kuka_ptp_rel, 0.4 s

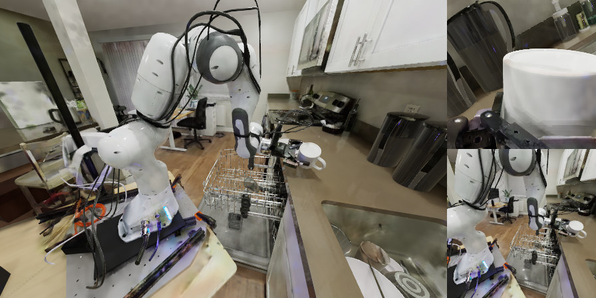R joints -45 32 38 -128 -130 92 -2, 605 -293 91, 42 -91 -1, -80 -37 -48, 82. Camera -41 -497 405, 54 72 -45, 80 -60 0

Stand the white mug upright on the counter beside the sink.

PTP_REL {A1 -4.00, A2 1.95, A3 4.16, A4 -0.18, A5 -1.69, A6 -2.19, A7 43.34}
GRIP(42.4)
